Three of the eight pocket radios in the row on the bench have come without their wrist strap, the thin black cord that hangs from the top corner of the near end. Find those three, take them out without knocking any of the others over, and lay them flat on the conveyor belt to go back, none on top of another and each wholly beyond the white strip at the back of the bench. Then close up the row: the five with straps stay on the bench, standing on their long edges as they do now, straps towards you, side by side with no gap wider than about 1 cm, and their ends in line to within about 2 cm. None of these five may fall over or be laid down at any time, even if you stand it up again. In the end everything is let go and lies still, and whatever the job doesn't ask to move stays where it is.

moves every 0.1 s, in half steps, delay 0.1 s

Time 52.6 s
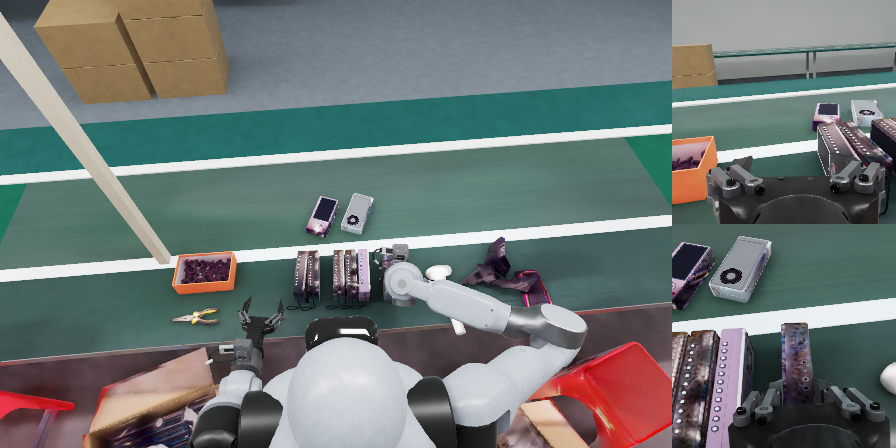C555 R532791409500583556600500499034e615728329 L438783382508528596600500492090e428757219

R497394514
R499402562
R503416607
R509446638504508515490e481466542
R513470646507512529490e489474525
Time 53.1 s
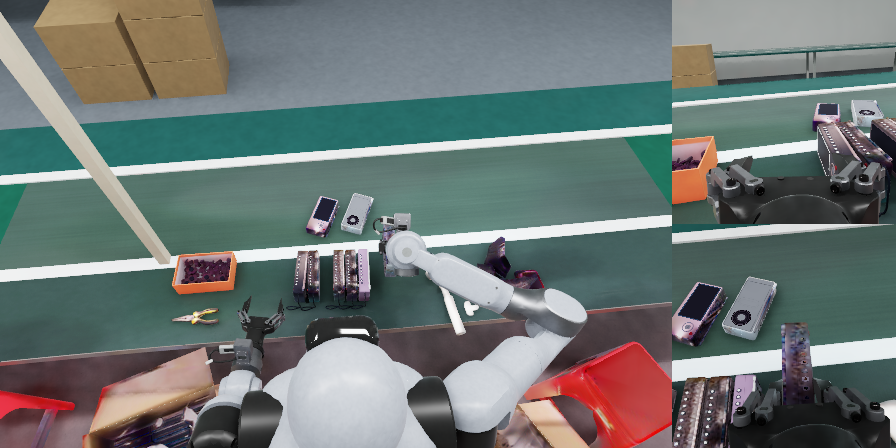C555 R531771422498582557600503500034e612723336 L438783382508528596600500492090e428757219

R528496648508518537490
R529508646507522545490
R531524640507524551490
R533534638509524551490
R537558627509524549490
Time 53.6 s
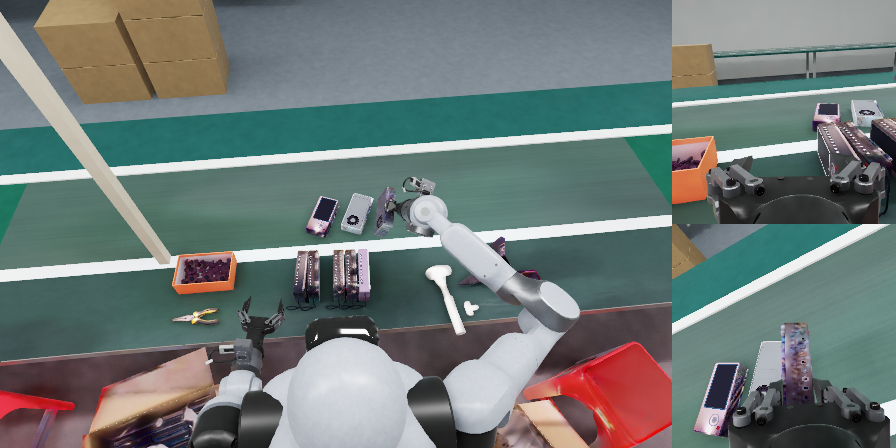C555 R535774461474571565588545486034e607726339 L438783382508528596600500492090e428757219

R534574616507522549490
R529596584504518541490
R528606559505516531490e447562504
R517584528502510516490e460548500
R509560511499506508490
